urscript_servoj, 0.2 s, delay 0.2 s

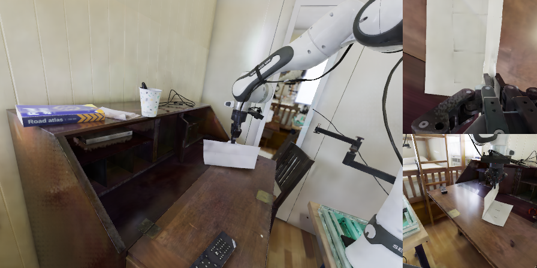R joints -19 21 -16 -113 9 134 -63, 507 -340 156, 0 1 -100, -42 91 1, 9. Camera 386 491 447, 32 -89 -33, -91 -39 17
servoj([-0.3275, 0.3627, -0.2800, -1.9702, 0.1545, 2.3328, -1.1065])
rq_move(230)

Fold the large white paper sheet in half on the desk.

servoj([-0.3616, 0.4238, -0.2761, -1.8744, 0.1686, 2.3000, -1.1331])
rq_move(255)
